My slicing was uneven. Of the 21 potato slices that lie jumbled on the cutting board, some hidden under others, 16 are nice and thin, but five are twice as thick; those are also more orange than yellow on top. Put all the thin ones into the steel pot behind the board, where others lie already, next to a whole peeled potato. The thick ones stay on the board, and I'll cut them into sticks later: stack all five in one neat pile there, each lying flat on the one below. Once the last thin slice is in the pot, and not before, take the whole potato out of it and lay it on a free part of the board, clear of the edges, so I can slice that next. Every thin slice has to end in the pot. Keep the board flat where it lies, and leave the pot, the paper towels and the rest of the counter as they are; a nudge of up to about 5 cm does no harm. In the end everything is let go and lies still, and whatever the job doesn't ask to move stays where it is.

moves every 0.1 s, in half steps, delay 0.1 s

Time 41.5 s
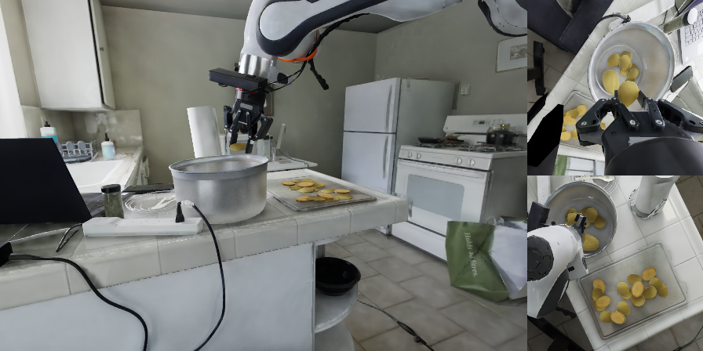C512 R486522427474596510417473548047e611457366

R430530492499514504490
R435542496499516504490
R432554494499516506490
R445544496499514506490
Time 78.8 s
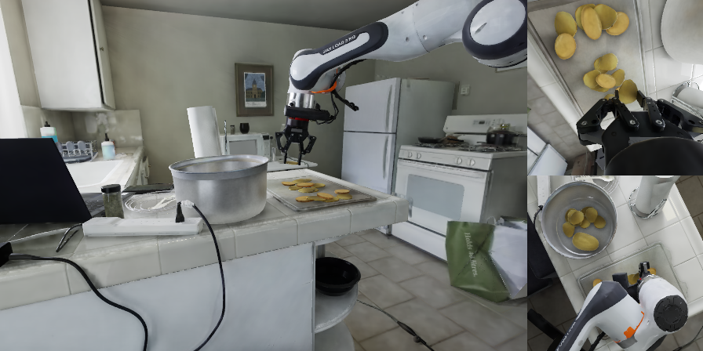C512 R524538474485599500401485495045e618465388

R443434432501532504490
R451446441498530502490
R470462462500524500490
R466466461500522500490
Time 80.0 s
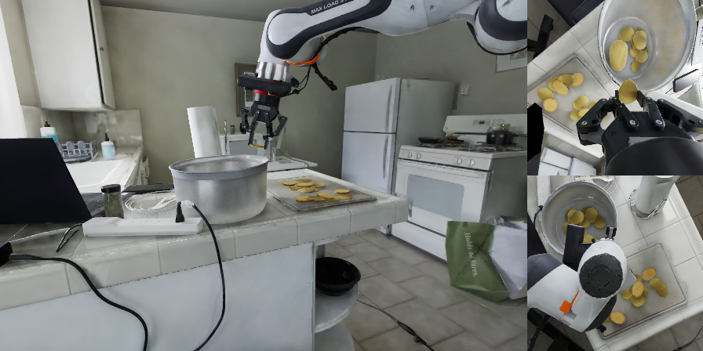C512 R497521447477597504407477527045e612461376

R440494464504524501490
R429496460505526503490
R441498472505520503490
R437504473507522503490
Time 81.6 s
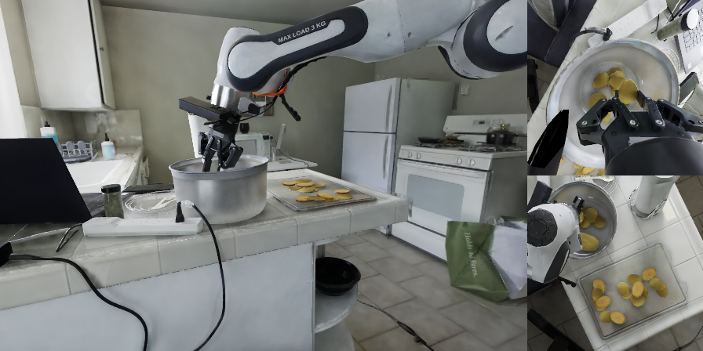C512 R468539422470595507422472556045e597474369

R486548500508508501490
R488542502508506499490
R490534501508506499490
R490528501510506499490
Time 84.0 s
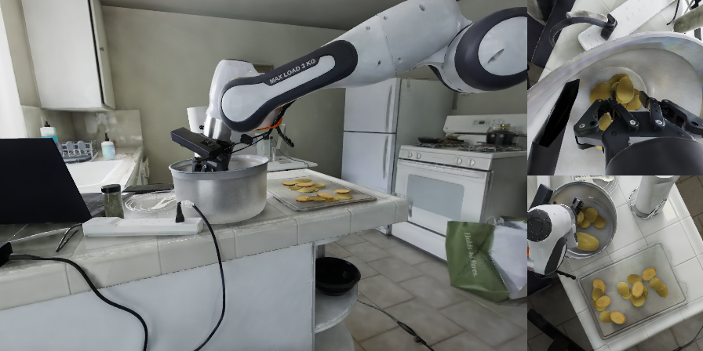C512 R464554420471595512424469558057e593480367

hold
hold
R509456509
R521412517
R536376527497498496500
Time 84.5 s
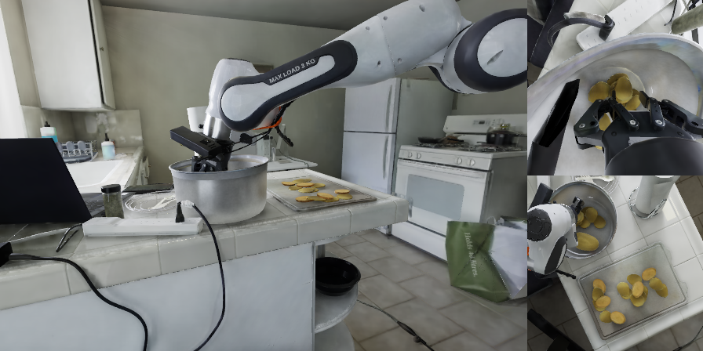C512 R464552421470595513425468558057e594479367

R553354531497494492500
R571356542496490488516
R582370550496486488516
R585410556496484488515
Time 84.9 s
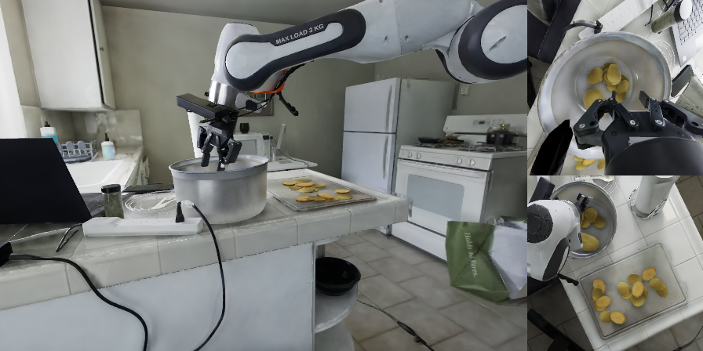C512 R469532428472595513424470557064e597475369

R581444557496484488500
R578468551494486489500
R555486528493488493500
R554492526493488493500
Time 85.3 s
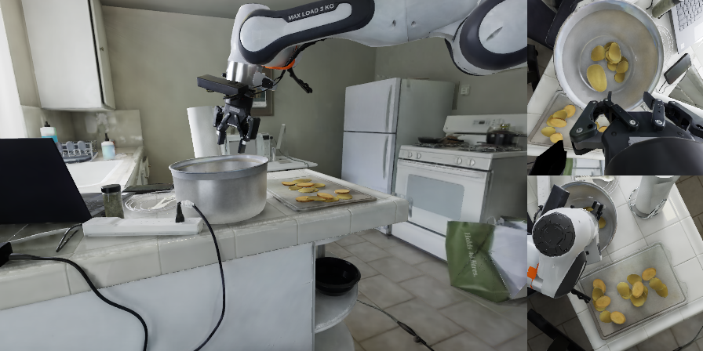C512 R480523440476596513421473554073e601471373

R559494528493486493500
R570494534493486491500
R560492521491488493500
R564496525491488493500
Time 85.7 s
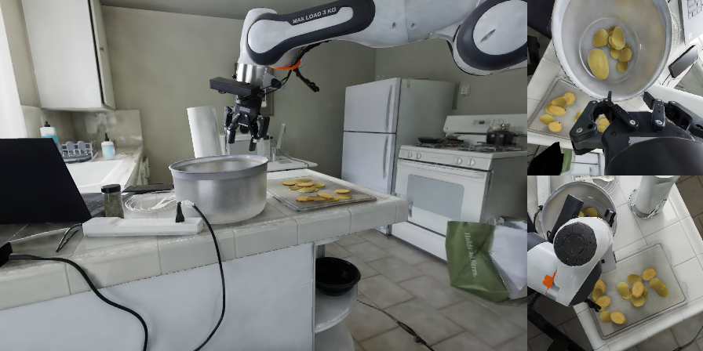C512 R487523448479597513418475552073e603471376

R569500526491486493500
R575504531489486494500
R561504517489488496500
R563510517489488496500
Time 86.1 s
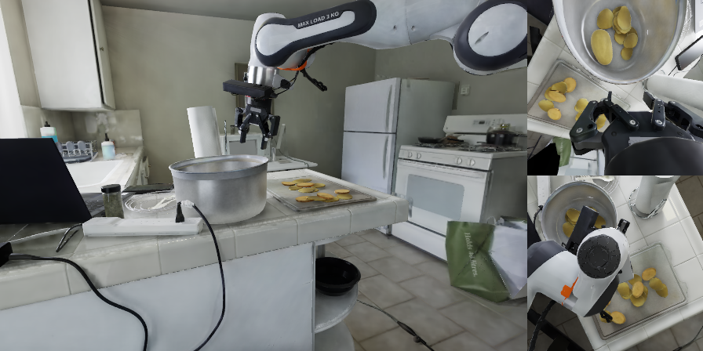C512 R497523458482598512416478550073e605471380

R565516517489486496500
R572522522487486494500
R558516510487488496500
R559522514487488496500
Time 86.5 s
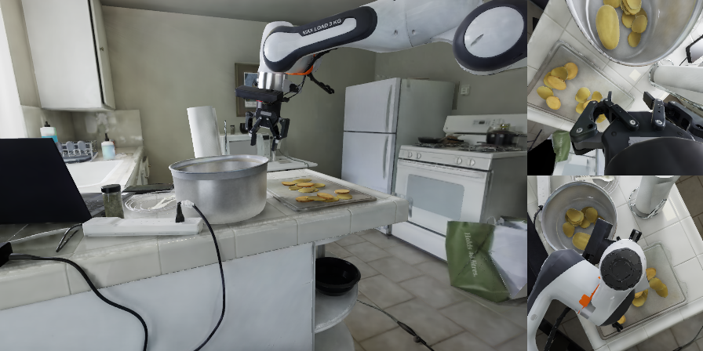C512 R505527466485598512414481547073e608470383

R559528514487488496500
R562538521487486496500
R548530511488488498500
R549536515490488498500
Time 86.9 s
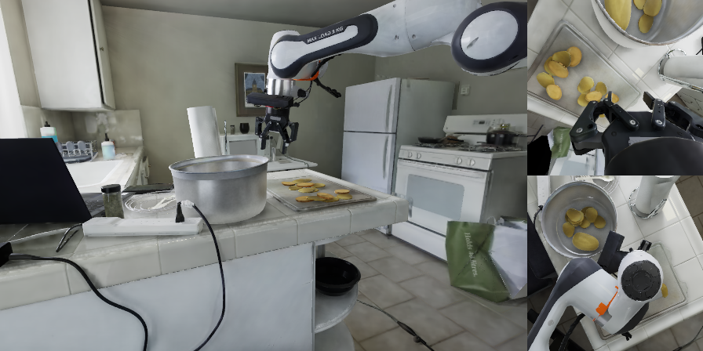C512 R512531472488599510412484545073e610471385

R547542517490488498500
R552550525490486498500
R539540516490488499500
R540542522490488499500
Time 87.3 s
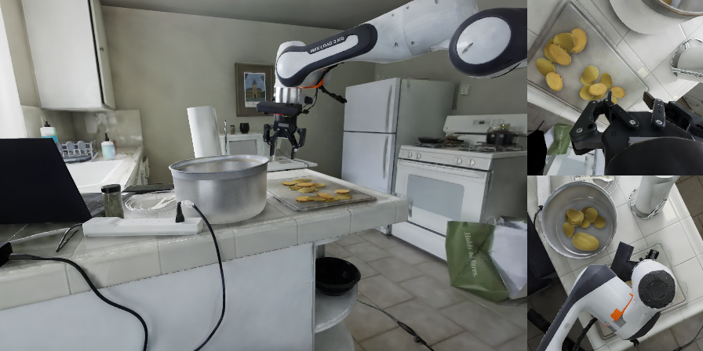C512 R520537478491599508410488543073e611472388

R540544526490488499500
R543546530492488499500
R532536522492490501500
R527532520492490503500
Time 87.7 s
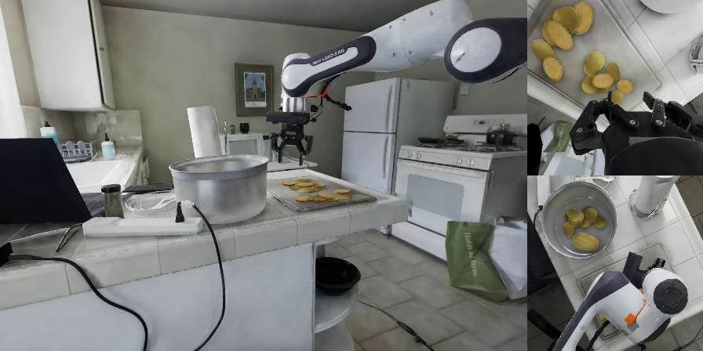C512 R526543484494600506409492541073e612474391

R521526517492490503500
R517522518492490503500
R512518514493490505500
R510516511495492505500
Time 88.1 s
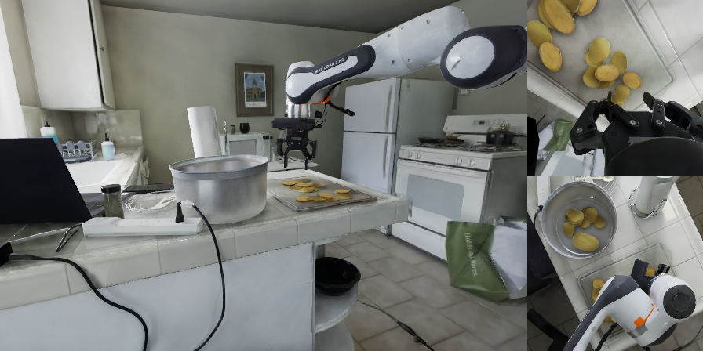C512 R531549489495600506408493539073e613477394

R507512507493492505500
R505508503495492505500
R503508504495492505500
R500506500495494505500
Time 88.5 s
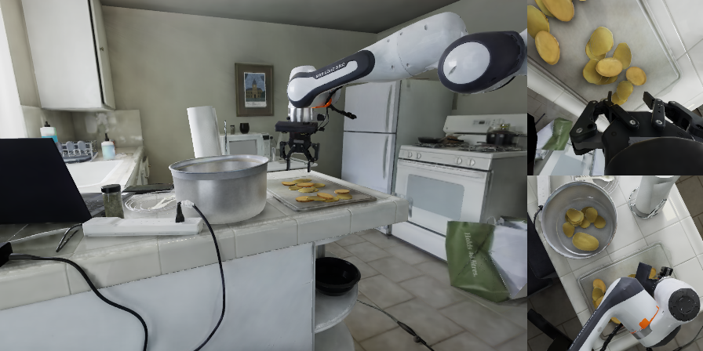C512 R534551491496600505408494538073e614478395

R500506500495494507500
R502506502495494507500
R500504500493494507500
R500502498493494507500
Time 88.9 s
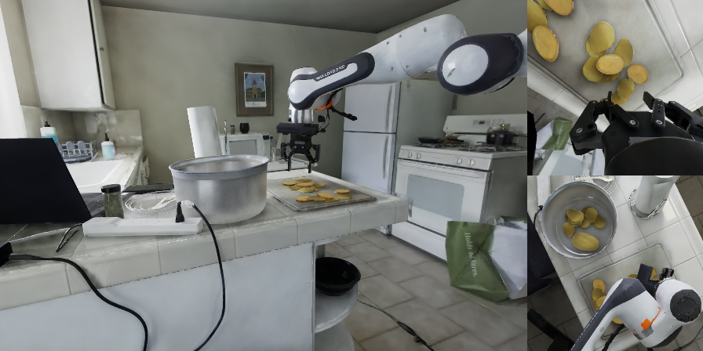C512 R535552492496600505408494538073e614479396

R495500495493494507500
R493498491493494507500
R490498489493494507500
R490498489493494507500
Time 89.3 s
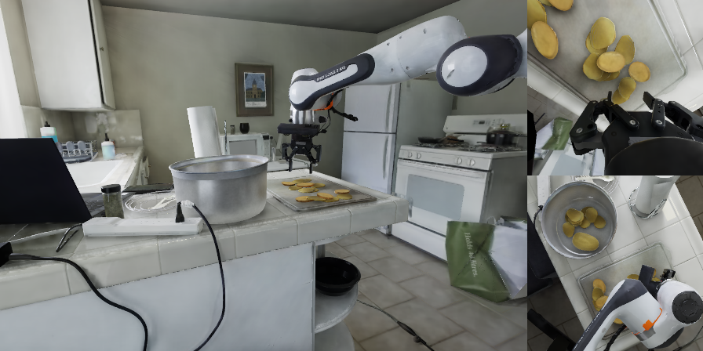C512 R535552493496600505408494538073e614479396

R495498493495494505500
R499498494
R501500496
R501500496
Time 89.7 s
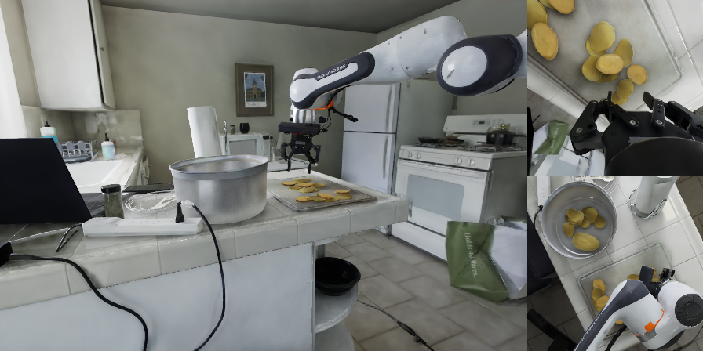C512 R534552492493600503407492536073e614479397

R501500496
R501500496
hold
hold
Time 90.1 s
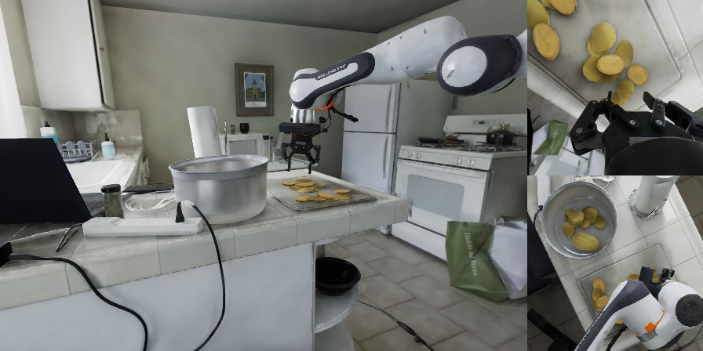C512 R534552492493600502407493535073e614479396

hold
R500508502508504489500
R501516506517506479500
R501522510522508472500
R500524512526510470500
R500528514521508479500
R501530518514508486500
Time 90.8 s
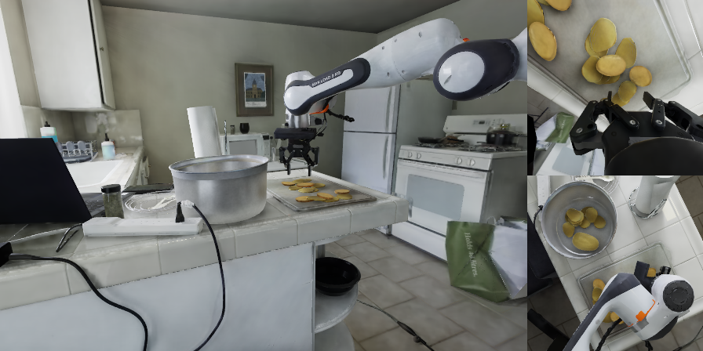C512 R534555491503600509407499536073e611481395

R505526521511506492500
R508522525509506495500
R507516523509506495500
R503514522510506497500
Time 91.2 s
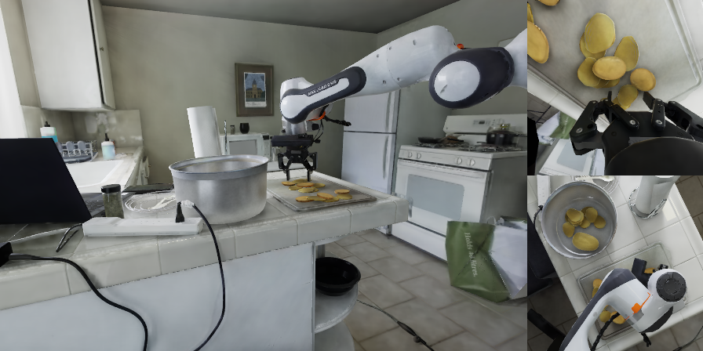C512 R534560491506599510407502537073e609484395

R503510520510506497500
R503510520510504497500
R505512518510504497500
R505514518510504497500
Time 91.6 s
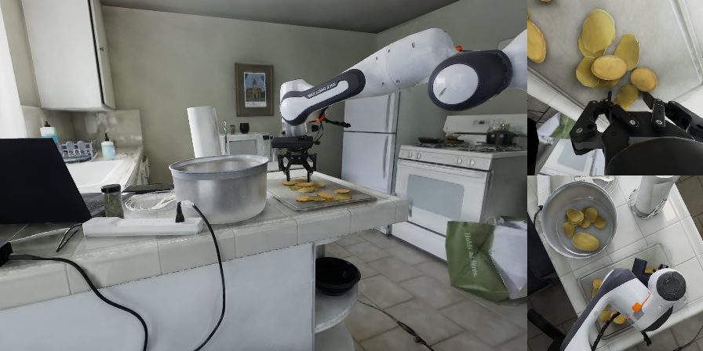C512 R534561492506599510407502537073e609485395

R504512516510504497493
R506510515510504497493
R508510513510504497486
R512512510508504497493
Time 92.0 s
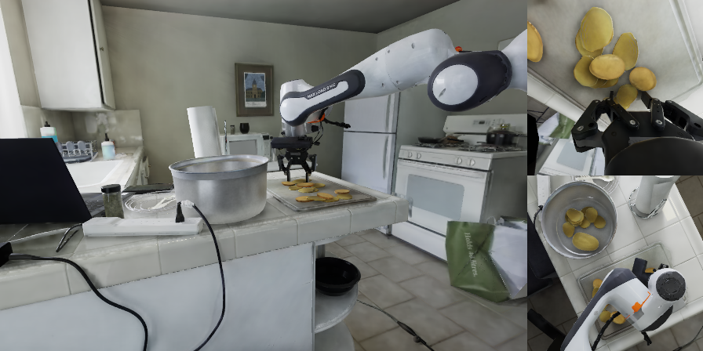C512 R533561492506599511407501537065e609485395

R511514508508504497486
R517516506505506495493
R517516506505506495486
R519518503505506495493
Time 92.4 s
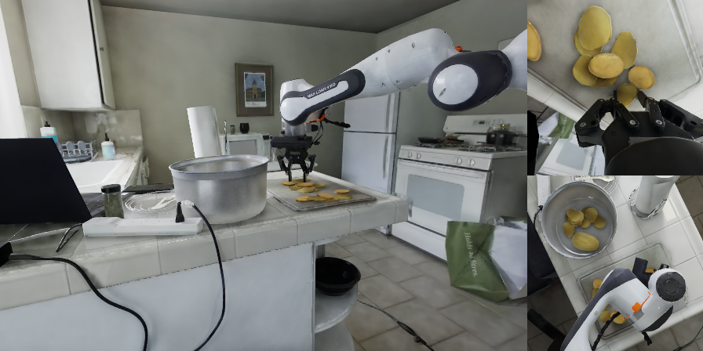C512 R533560493505599512407500537051e609485395

R518518501505506495485
R516520500505504495490
R516520500503502495490
R516520500503502493490
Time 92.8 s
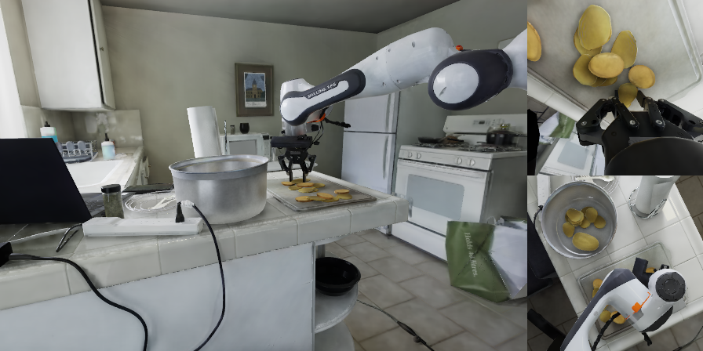C512 R533560493505599513407500538046e609485395

R516520500503502493490
R516520500503502493490
R516520500503502493490
R516520500503502493490
R516520500503502493490
R512512500503502493490
R510504502503502493490
R508486501503504493490
R506468499503504493490
R504458497503504495490
R500452498505502495490
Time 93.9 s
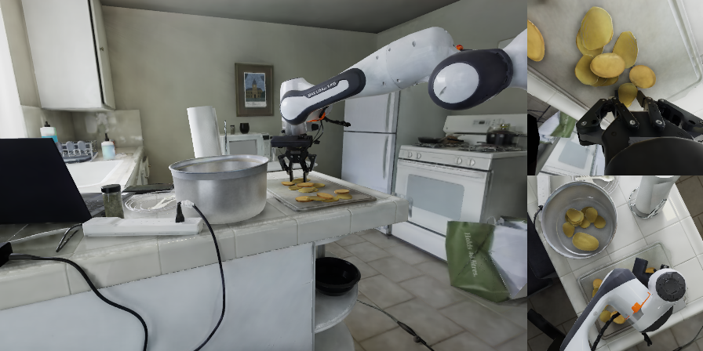C512 R533559493506599512407501538046e609485395

R502460498505502495490
R504466497503502495490
R506476497503504495490
R506482499503504495490
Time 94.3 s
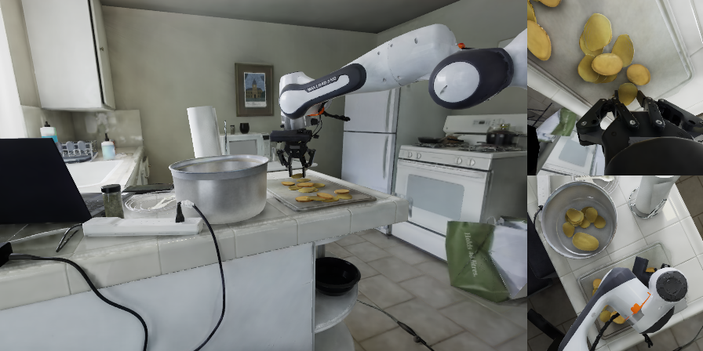C512 R533554493506599513407501538046e609484395

R506486499503504495490
R506486499503504495490
R506486499503504495490
R506486499503504495490
R504488499
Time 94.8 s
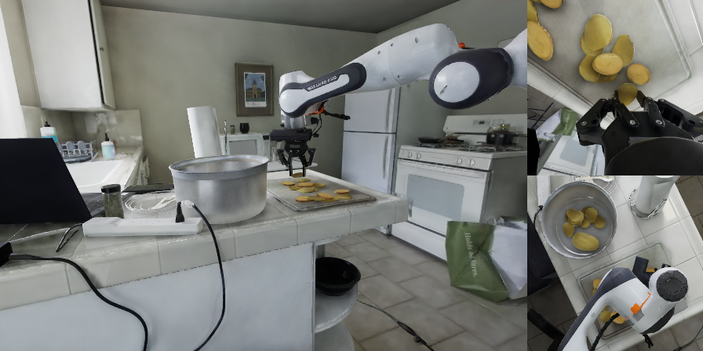C512 R533554493507599513408501538046e609484394

R502492498
R502496498
hold
hold
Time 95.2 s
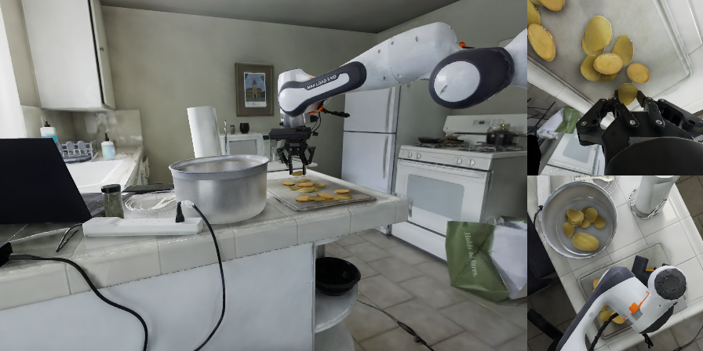C512 R533552492508599514408502539046e608484394

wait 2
R478474473499502504490
R453448444499504510490
R429424420498506514490
R419412401496508517490
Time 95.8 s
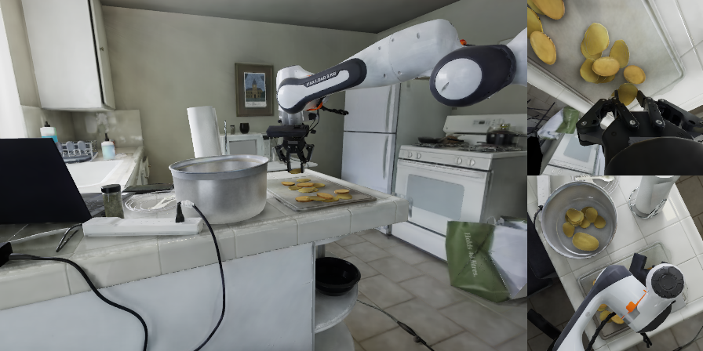C512 R528547489506599516409499541046e608481392

R417410393495508519490
R419416393493508519490
R422424394491508520490
R420430397491508520490
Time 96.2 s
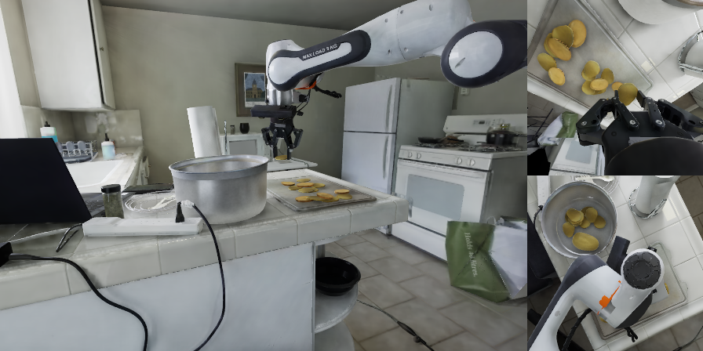C512 R517533476500599517411492544046e607475385

R425446406490508518490
R429460416490506518490
R432468423490506516490
R452482447492504513490
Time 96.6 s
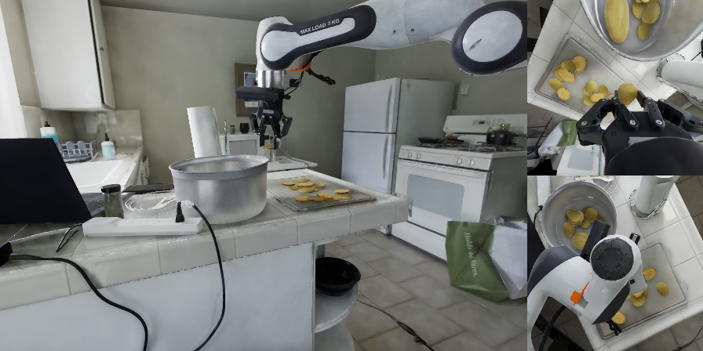C512 R505523461493599516414486548046e605471380

R448486447492504513490
R441488442492504513490
R429486434492504515490
R439488446494502513490
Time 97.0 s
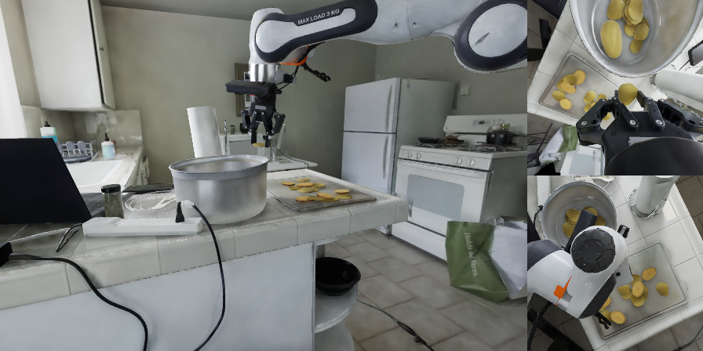C512 R498521453490598515415484551046e604470377

R435494445494502515490
R431500444494502517490
R420504437493504519490
R436508451494502515490
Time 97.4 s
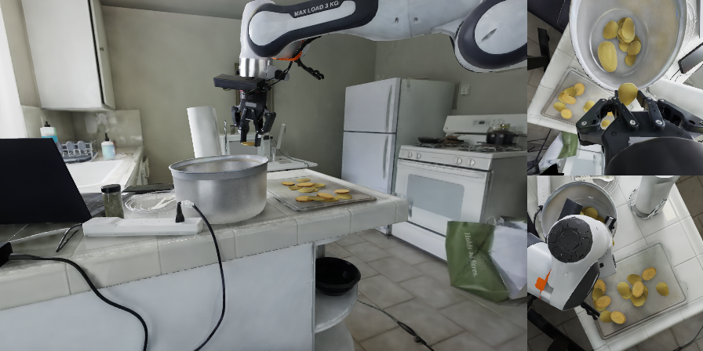C512 R491519444486598514417481552046e602470374

R434520451494504515490
R430532450494504515490
R421542443492504517490
R437538457492502515490
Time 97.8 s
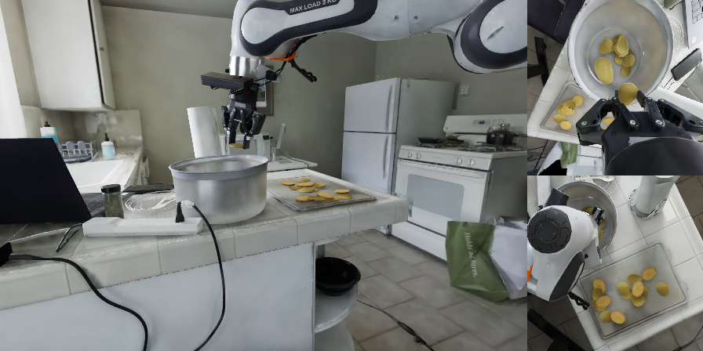C512 R484521438483598514419478554046e601471372

R441548458492504515490
R443558460492504515490
R441568454492504517490
R452556463494504513490
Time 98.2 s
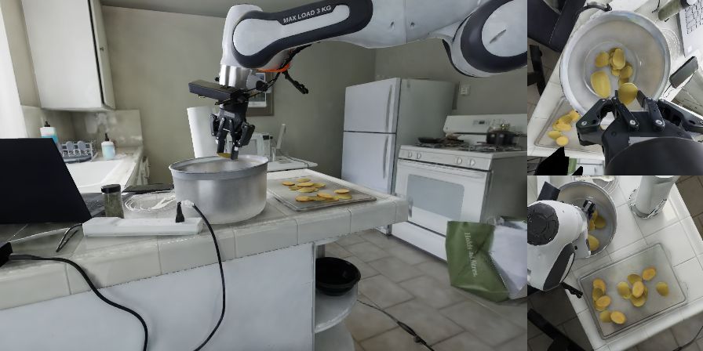C512 R477527432479597514421475556046e598473370

R458564464494502511490
R459570468494502511490
R459578470494502511490
R464566475494502511490
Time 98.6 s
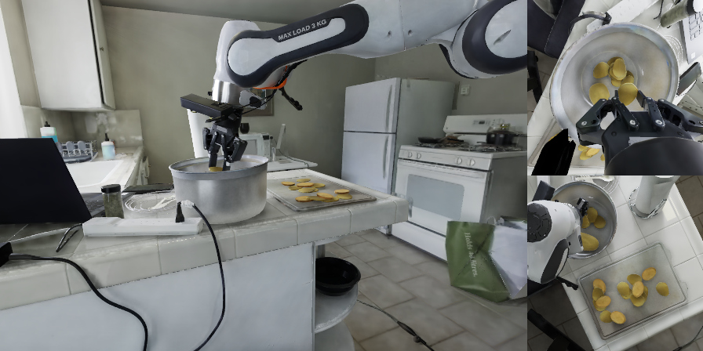C512 R472536426476596513422473557046e597474368

R466562477493502509490
R468552478493502509490
R469546480493502509490
R471540482495500509490
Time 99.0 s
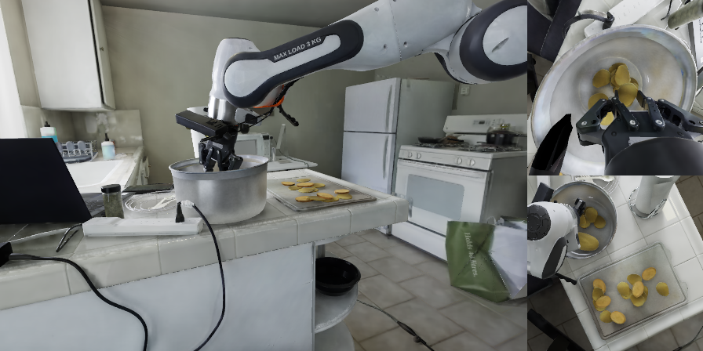C512 R469545424476596513423472557046e595476367

R473536484495500507490
R476532485495500507490
R476528489495502507490
R474526492495502509490
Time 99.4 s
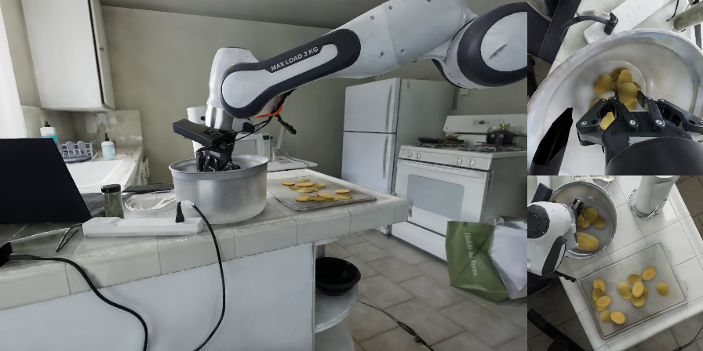C512 R468550421476596513423473557046e594478367

R477520493495500509490
R477522493495500509490
R476522491495500509490
R476520491495500507490
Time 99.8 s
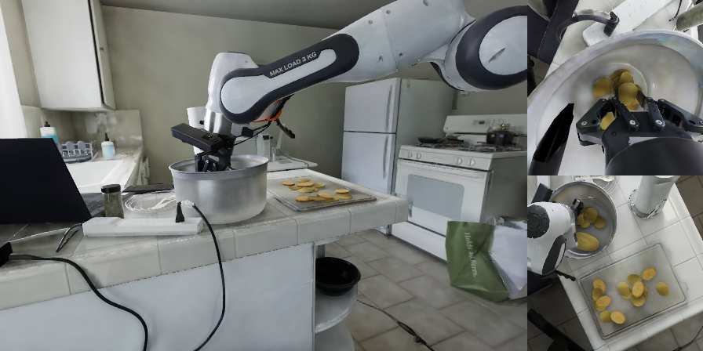C512 R467552421475596513423472557046e594479367

R478516491495500507514
R479512493495502507512
R479508497495502509512
R479506497495502509500
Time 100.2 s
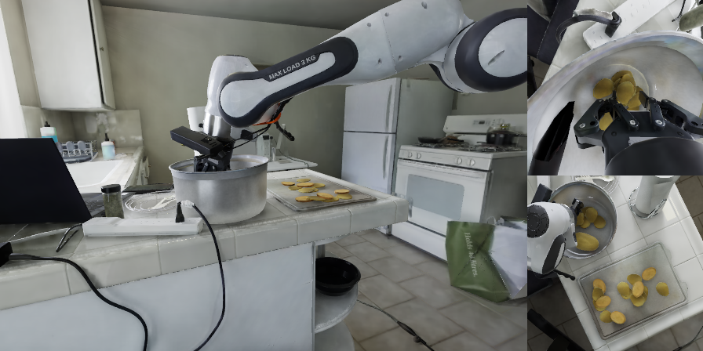C512 R467553420476596513423473557057e593480367

R479506497495500509500
R484506498497500507500
R488506500
R492502501
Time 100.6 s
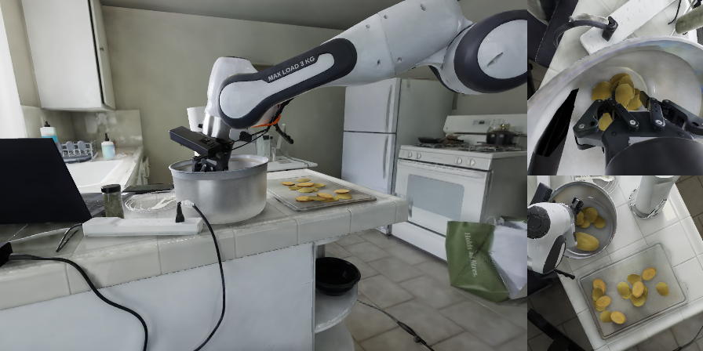C512 R465554420473596512424471558058e593480367

R496498501
R498496502
hold
hold
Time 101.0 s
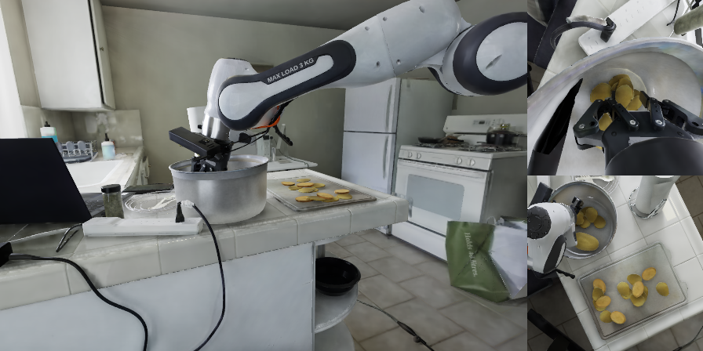C512 R464554420472595512424471558058e593481367

hold
hold
hold
R511460508
R523418517
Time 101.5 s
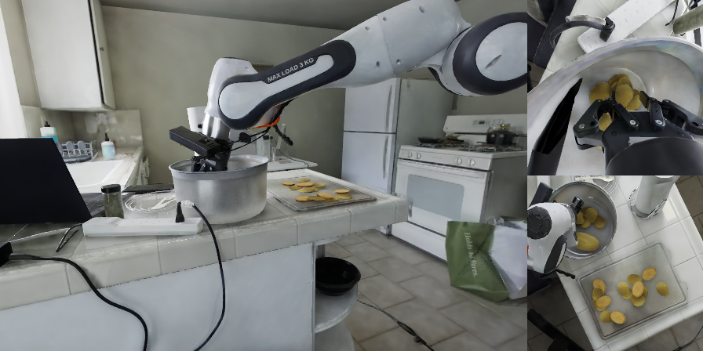C512 R464554420472595512424470558058e593480367

R536382525501490494500
R551358529502480490500
R566360539504470485515
R574374550506464485515
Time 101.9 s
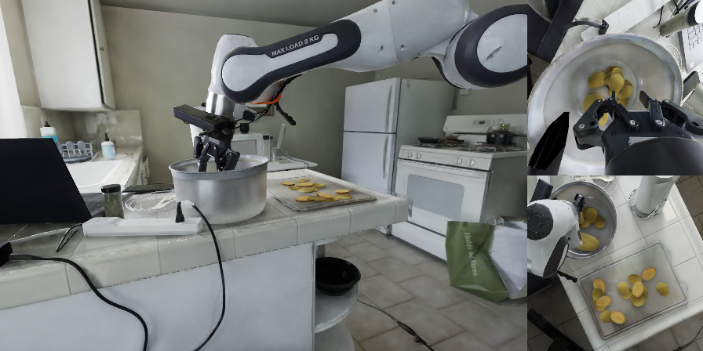C512 R467538425472595511420470552059e595478369

R579412557506464485514
R578444559506468485500
R575468558504470485500
R575484556504472485500
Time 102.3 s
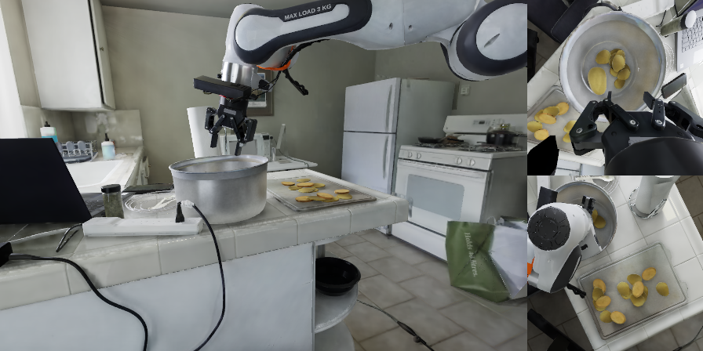C512 R479523436476597509409474534073e600474373

R577490555504472487500
R579492555504474487500
R585498552504472485500
R588502550504472485500
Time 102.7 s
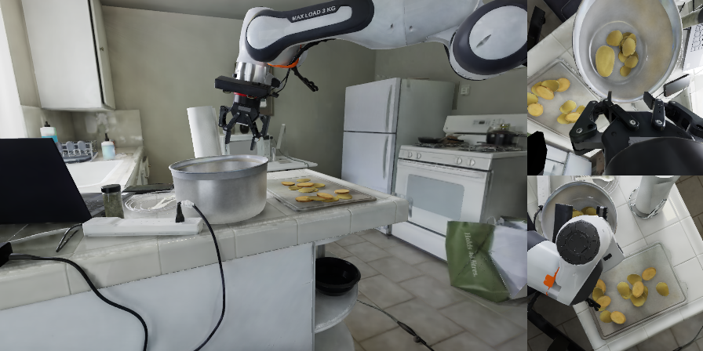C512 R486522446478597509405477521073e602473377

R590504547504472485500
R592510547502472484500
R592516547502472484500
R590520547502474484500
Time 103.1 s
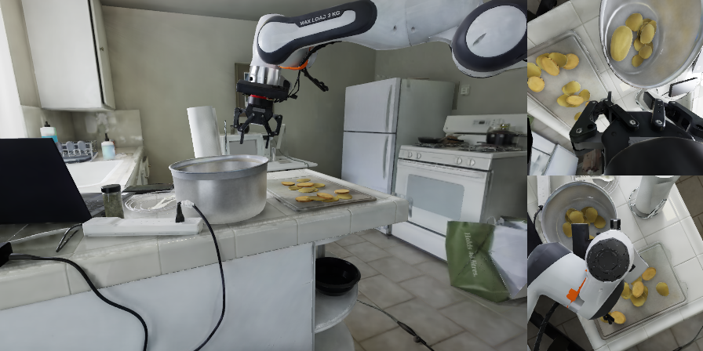C512 R497523456481598507402480505073e606471381

R588526548502474486500
R586532546502472484500
R583534544504472483500
R581538543504472485500
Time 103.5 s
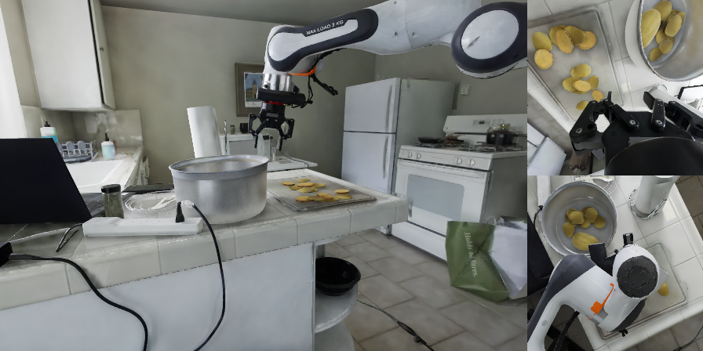C512 R508528467485599506402485488073e609471386

R579544545504472485500
R577546545504472485500
R574548550504472485500
R570550552506472485500
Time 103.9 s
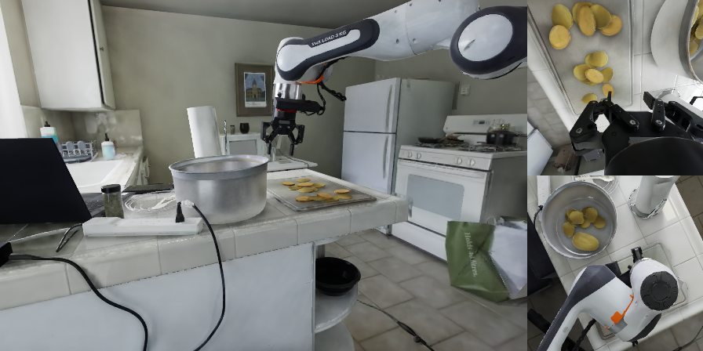C512 R518534475488599503404490473073e612472389

R569552554506472487500
R567554557504472487500
R567554557504472487500
R563550555504472487500
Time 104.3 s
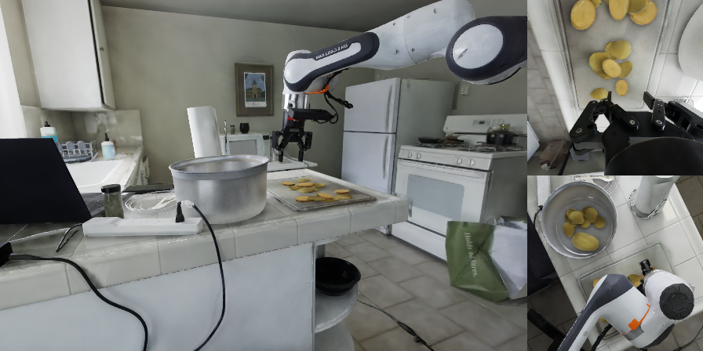C512 R527541483492600502408493460073e614474393

R545534542504480489500
R536526537505484491500
R531522534507486491500
R531520532507486491500
